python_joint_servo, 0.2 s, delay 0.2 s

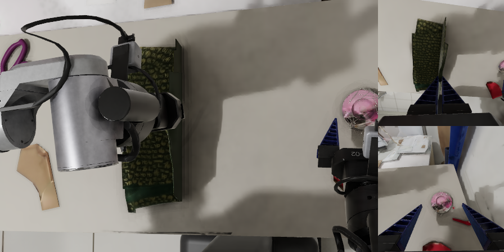R joints 23 -22 -10 -144 -23 61 -82, 334 -319 63, 79 -1 -62, -2 -100 -1, 103. L joints -98 42 -72 -101 92 88 -2, 342 24 147, 9 1 -100, 16 -99 0, 10. Camera 296 -211 839, 4 26 -96, 1 -97 -26
right.servo_j([0.405, -0.388, -0.176, -2.508, -0.409, 1.072, -1.437])
right.gripper.move(0.103)
left.servo_j([-1.704, 0.735, -1.256, -1.765, 1.600, 1.541, -0.041])
left.gripper.move(0.010)

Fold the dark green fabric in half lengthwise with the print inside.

left.servo_j([-1.599, 0.910, -1.272, -1.911, 1.557, 1.483, -0.017])
left.gripper.move(0.000)
